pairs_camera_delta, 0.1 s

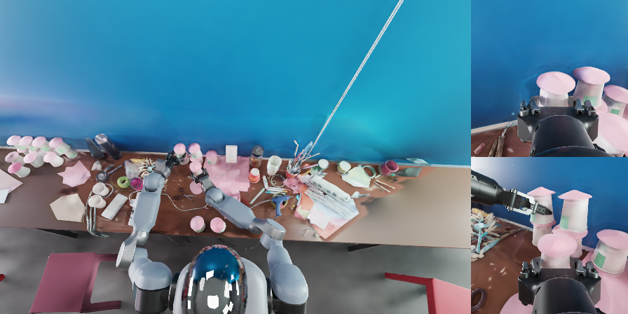R -252 77 1379, -48 -47 74, 85 -46 26, 61. L -341 -31 1355, 28 -54 79, 95 27 -14, 62. Camera 1277, 1 -48 -88

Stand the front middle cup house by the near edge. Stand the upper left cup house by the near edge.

R: position x=-2 y=+2 z=-31 rotation rx=+0.1 ry=-0.3 rz=+0.1 grip=-2 | L: position x=-1 y=-8 z=-23 rotation rx=+0.3 ry=+0.1 rz=+0.0 grip=-2
